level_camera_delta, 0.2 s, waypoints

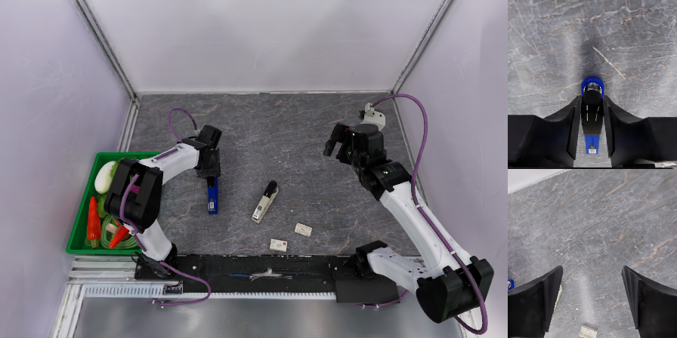R 250 720 474, 2 51 86, 96 22 -15, 81. L -173 912 486, -3 93 38, 100 0 8, 28. Camera 954, -2 87 48, 100 2 0

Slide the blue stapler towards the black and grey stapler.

R500500500 L506496506501500500489
